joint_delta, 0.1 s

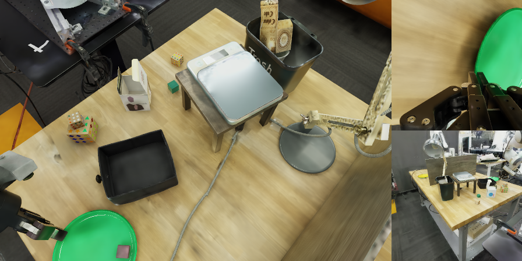R joints -26 61 -25 -79 73 132 -19, 601 -479 37, 49 15 -86, 82 25 52, 5. Camera 852 -312 618, -30 34 -89, 75 66 0

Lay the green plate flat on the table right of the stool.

R533537463544447502595495
